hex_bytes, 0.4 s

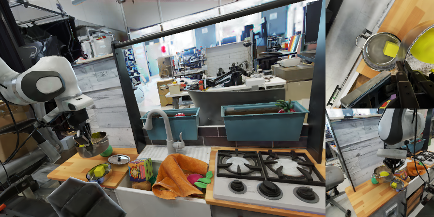R -350 275 553, 0 100 3, -23 -3 97, 6. Camera 411, -6 30 95, 98 19 0

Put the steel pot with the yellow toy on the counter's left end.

C34AB08607EF7F27FBFF5
